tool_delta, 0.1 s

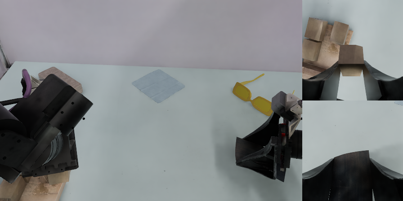R 214 468 360, -89 27 37, 38 1 92, 61. L -178 424 300, -17 74 65, 97 2 23, 38. Camera 565, 1 67 75, 100 -1 0

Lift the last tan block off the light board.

R500500500500500500482 L487528489495523493462
